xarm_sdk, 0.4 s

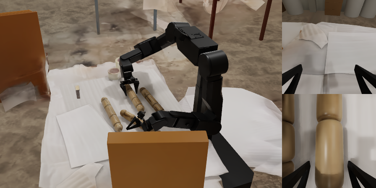R 282 -270 29, -1 51 -86, 100 2 0, 69. L 443 228 133, 93 -1 -37, 0 -100 3, 99. Camera 823 1425 1239, -28 -78 -56, -94 34 0
right.set_servo_cartesian([282.2, -270.4, 29.1, 180.0, -30.5, 91.4])
right.set_gripper_position(584)
left.set_servo_cartesian([443.1, 227.6, 132.7, 175.3, -68.1, 4.6])
left.set_gripper_position(841)

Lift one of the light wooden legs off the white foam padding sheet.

right.set_servo_cartesian([282.3, -271.2, 28.4, 179.9, -30.2, 91.5])
right.set_gripper_position(571)
left.set_gripper_position(829)
